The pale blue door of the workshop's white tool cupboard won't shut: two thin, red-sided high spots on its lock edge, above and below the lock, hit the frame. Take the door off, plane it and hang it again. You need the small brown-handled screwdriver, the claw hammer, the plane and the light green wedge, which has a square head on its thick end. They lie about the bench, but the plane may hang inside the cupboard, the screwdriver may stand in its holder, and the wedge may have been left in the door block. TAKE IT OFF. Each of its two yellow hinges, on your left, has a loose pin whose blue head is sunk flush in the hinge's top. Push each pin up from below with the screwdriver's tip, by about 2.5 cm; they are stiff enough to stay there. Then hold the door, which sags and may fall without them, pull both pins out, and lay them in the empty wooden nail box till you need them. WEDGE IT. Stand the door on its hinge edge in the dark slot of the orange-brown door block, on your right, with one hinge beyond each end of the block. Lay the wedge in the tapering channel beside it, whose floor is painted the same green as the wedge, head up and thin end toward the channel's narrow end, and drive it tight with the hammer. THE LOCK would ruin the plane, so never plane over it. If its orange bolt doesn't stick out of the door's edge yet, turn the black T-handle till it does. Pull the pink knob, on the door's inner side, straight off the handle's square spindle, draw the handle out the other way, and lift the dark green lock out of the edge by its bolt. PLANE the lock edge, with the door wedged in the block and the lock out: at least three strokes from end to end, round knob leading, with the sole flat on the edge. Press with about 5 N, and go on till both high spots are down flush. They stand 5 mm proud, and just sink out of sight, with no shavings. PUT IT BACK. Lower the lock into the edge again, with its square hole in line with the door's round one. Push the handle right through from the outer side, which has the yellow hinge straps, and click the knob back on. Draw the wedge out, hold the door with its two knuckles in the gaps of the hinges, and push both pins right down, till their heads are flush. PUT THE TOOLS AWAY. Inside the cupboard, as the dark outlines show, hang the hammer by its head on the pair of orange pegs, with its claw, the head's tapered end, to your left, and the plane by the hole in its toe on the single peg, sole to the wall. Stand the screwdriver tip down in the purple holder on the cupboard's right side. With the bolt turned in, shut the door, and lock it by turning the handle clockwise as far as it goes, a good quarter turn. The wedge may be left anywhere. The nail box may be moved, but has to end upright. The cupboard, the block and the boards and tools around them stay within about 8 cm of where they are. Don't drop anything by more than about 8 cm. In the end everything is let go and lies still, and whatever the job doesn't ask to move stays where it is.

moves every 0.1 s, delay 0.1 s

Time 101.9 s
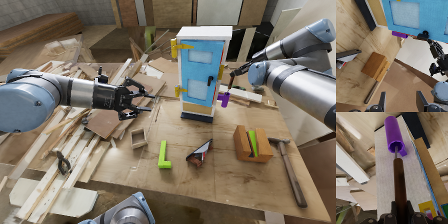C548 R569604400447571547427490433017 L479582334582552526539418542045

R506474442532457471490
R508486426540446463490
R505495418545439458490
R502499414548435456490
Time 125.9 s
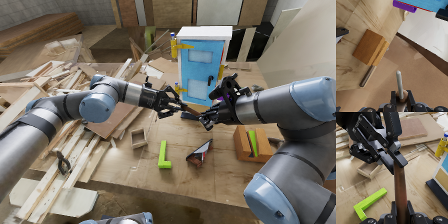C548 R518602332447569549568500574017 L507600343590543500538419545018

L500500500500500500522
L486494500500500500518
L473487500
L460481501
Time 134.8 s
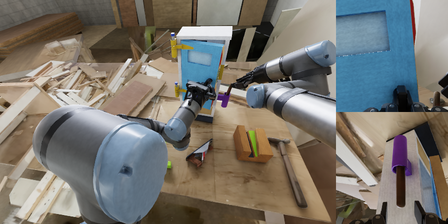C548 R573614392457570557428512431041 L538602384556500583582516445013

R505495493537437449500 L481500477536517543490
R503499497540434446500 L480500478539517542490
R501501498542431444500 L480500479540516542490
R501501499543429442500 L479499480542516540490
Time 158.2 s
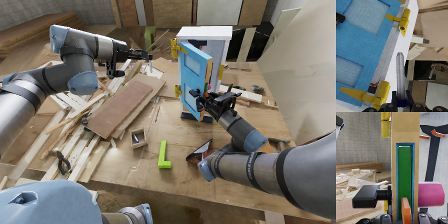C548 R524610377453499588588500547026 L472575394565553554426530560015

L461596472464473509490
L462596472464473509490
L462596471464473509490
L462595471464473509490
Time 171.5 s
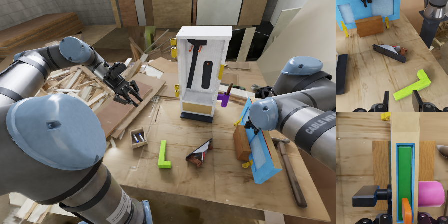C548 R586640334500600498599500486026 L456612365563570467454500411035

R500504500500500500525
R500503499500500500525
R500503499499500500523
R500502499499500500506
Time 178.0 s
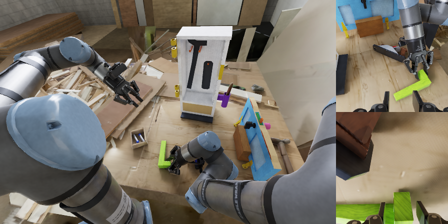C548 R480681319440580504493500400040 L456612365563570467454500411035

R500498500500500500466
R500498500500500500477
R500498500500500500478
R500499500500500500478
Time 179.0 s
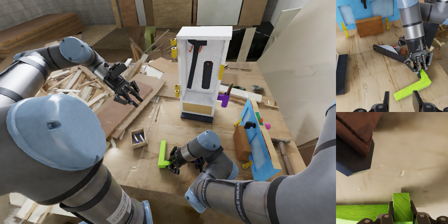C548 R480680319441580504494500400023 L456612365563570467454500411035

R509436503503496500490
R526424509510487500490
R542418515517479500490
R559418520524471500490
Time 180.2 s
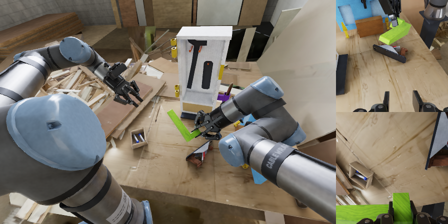C548 R517630334437578506554549432023 L456612365563570467454500411035

R597438533541453499490
R600441534543452498490
R604442536545450498490
R608446537547448498490
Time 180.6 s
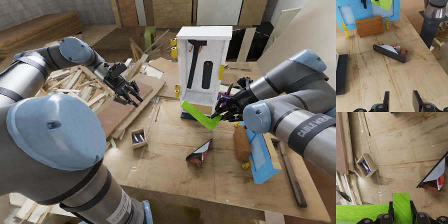C548 R538615341436576507572564472023 L456612365563570467454500411035

R612448539549446498490
R618456541552444497490
R624464543555441497490
R631474545558439496490
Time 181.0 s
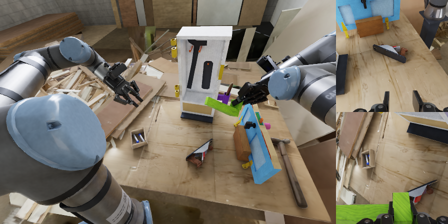C548 R558605349434575508575564519023 L456612365563570467454500411035

R637483546561437496490
R642493548564435496490
R647503549567433496490
R636528543562438497490
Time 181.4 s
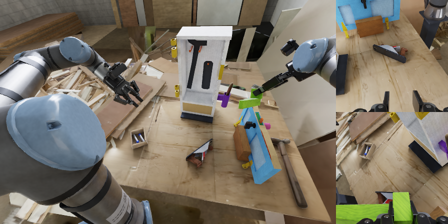C548 R579600357432573509561549563023 L456612365563570467454500411035

R624552537558443497490
R601575527548453499490
R578595517539463500490
R553608508528473501490
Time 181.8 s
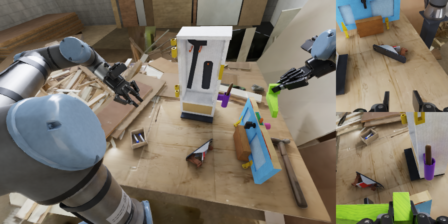C548 R601606365430571510533520592023 L456612365563570467454500411035

R529612501518483502490
R505602498510491503490
R488591498505496504490
R481572499502498504490
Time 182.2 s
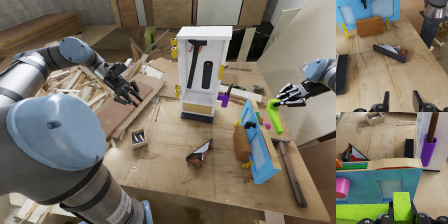C548 R611631366427568510516502599023 L456612365563570467454500411035

R478558499501499503490
R482539500
R487525500
R492514500
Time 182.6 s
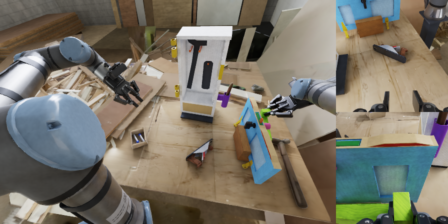C548 R606645366426566511515500599023 L456612365563570467454500411035

R496508500
R498505499
R498504499
R499503499
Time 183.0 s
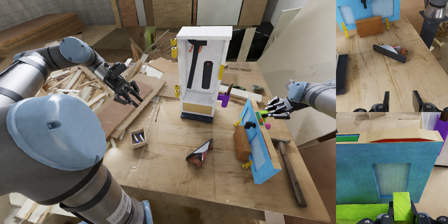C548 R605647366425566511515500599023 L456612365563570467454500411035

R499502500
hold
hold
hold
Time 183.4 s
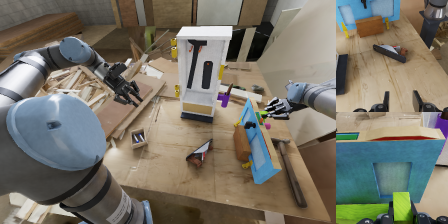C548 R605648366425566510514501599023 L456612365563570467454500411035

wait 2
R491500501501501502490
R481501502501501503490
R477506503502501504490
R475510503502501504490
R481511502502500503490
R487511501
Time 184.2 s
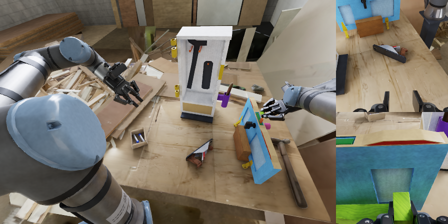C548 R600650367423563512515500599023 L456612365563570467454500411035

R493515500
R496518500
R498520499
R499521498
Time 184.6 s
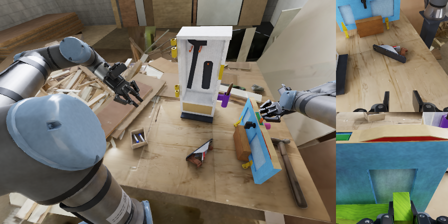C548 R598653367423562512515499599023 L456612365563570467454500411035

R498517494
R498513490
R497509486
R496506483
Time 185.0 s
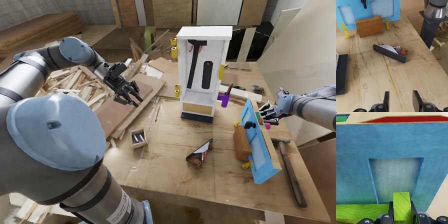C548 R597657366423562512515500599023 L456612365563570467454500411035

R497502484
R497500486
R499499490
R500499494
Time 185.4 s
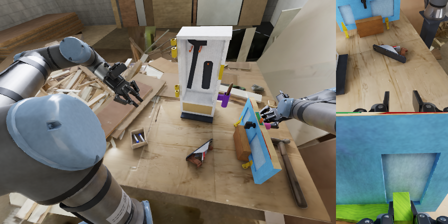C548 R596658362422562512515500599023 L456612365563570467454500411035

R500499496500500500520
R501499498500500500520
R501498499500500500520
R501498499500500500520
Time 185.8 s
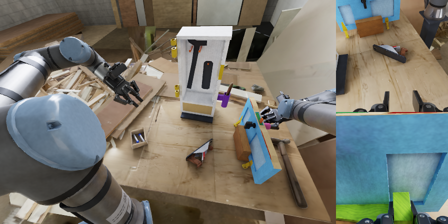C548 R596658361422562512515500599024 L456612365563570467454500411035

R501499499500501500517
hold
hold
hold
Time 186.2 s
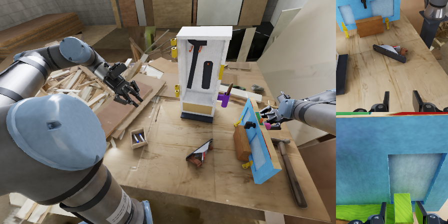C548 R596658361422562512515500599043 L456612365563570467454500411035

hold
hold
hold
R506494499500499498500
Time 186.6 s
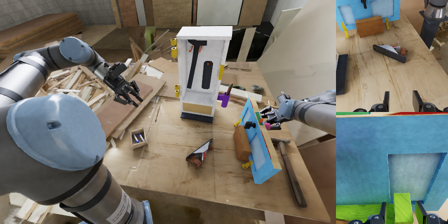C548 R596658361423562513516500599043 L456612365563570467454500411035

R512487498499499496500
R525475495498500492500
R535464493498501489500
R541467478495514488512
R543472464492526488512
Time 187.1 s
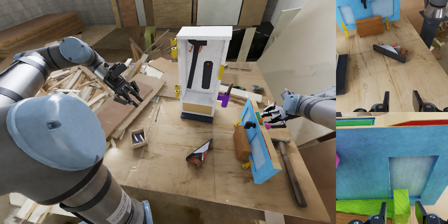C548 R601653360426566512516500599043 L456612365563570467454500411035

R540486446488543490512
R536499433486555492512
R532509423485564494500
R530514418485569495500
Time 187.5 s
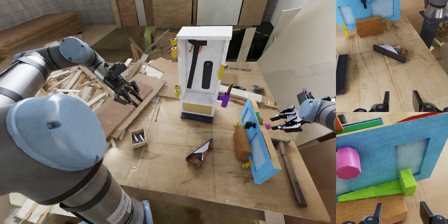C548 R611649349438574526545506589055 L456612365563570467454500411035

R529517415486572496500
R528518413486574497500
R529519412486574497500
R529519411486575497500
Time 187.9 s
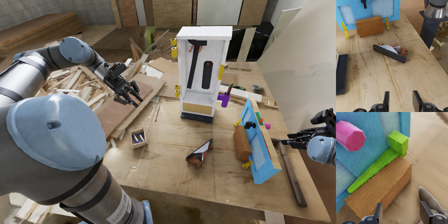C548 R618653329464581545587512548055 L456612365563570467454500411035

R525517422488566497500
R522515432490557497500
R516510453493539497500
R511507470496525498500
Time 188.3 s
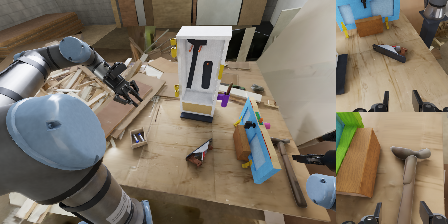C548 R624657310493587548599512493055 L456612365563570467454500411035

R506504484498513499500
R503503492499506499500
R501502496
R500501498
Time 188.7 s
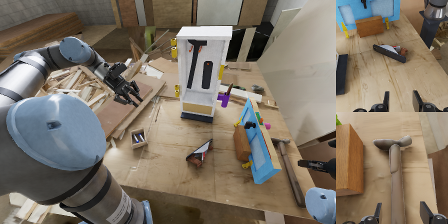C548 R626658305501588547597510477055 L456612365563570467454500411035

hold
hold
hold
hold
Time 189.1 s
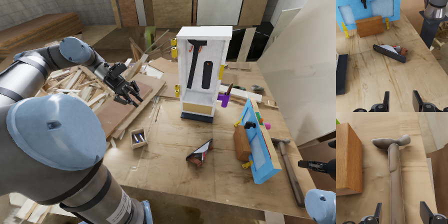C548 R626658304502589546597510477055 L456612365563570467454500411035

hold
R500511506
R500522512
R500543524
R500561532500501501500
R501565534
R501563532
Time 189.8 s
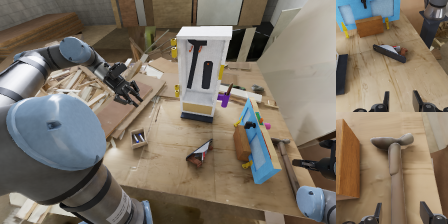C548 R626666309502589546597510477055 L456612365563570467454500411035

R500551525
R500540519
R500526513
R501515508
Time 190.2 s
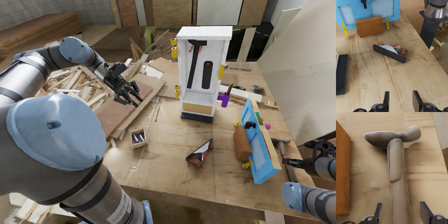C548 R626680316502589546597510476055 L456612365563570467454500411035

R501508505
R501504503
R500502502
R500501501
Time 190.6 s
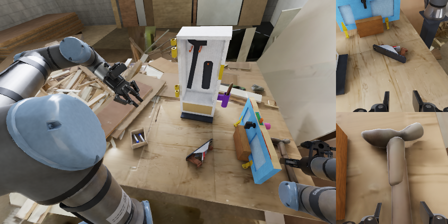C548 R626682317502589546597511476055 L456612365563570467454500411035

hold
hold
hold
hold
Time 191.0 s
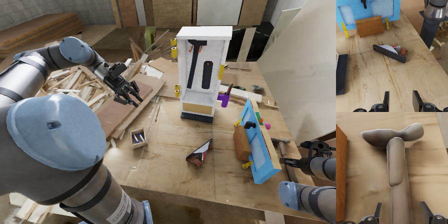C548 R626683318502589546597511476055 L456612365563570467454500411035

R500499500500500500460
R500499500500500500460
R500499500500500500460
hold
